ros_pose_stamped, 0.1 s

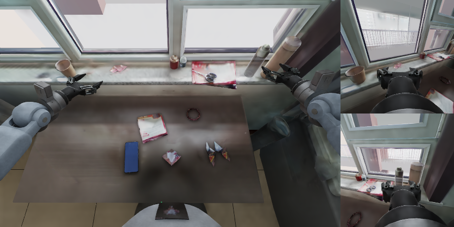R 650 -441 333, 91 17 -38, 18 -98 0, 81. L 628 360 280, 83 -39 -38, -43 -90 0, 96. Camera 150 0 906, 43 1 -91, 0 -100 -1
right_pose: {position: {x: 0.6499, y: -0.4412, z: 0.3333}, orientation: {x: -0.828, y: -0.075, z: -0.553, w: 0.052}}
right_gripper: {position: 0.0808}
left_pose: {position: {x: 0.6279, y: 0.3598, z: 0.2802}, orientation: {x: 0.812, y: -0.182, z: 0.541, w: 0.122}}
left_gripper: {position: 0.0956}

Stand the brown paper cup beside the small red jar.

right_pose: {position: {x: 0.6499, y: -0.4410, z: 0.3332}, orientation: {x: -0.828, y: -0.075, z: -0.553, w: 0.052}}
right_gripper: {position: 0.0798}
left_pose: {position: {x: 0.6269, y: 0.4021, z: 0.2804}, orientation: {x: 0.814, y: -0.172, z: 0.542, w: 0.115}}
left_gripper: {position: 0.0961}
